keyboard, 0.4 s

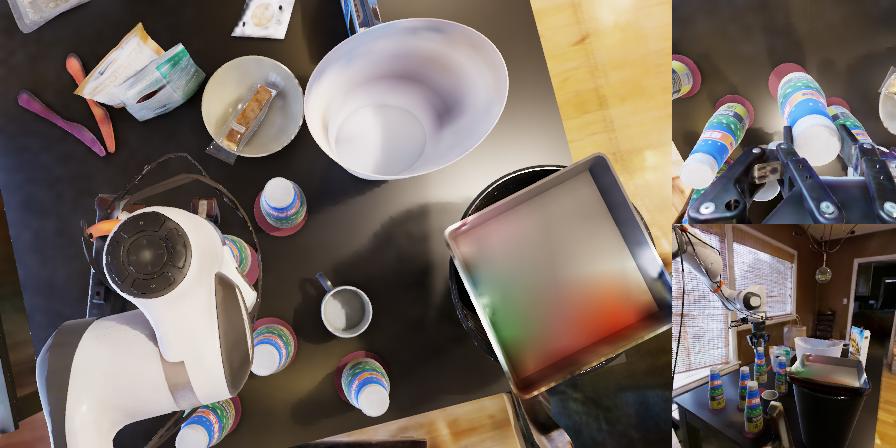R -133 893 25, -1 100 1, 7 -1 100, 41. Camera 1153, 3 100 8, 100 -3 0

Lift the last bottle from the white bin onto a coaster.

> f27 e2 x40
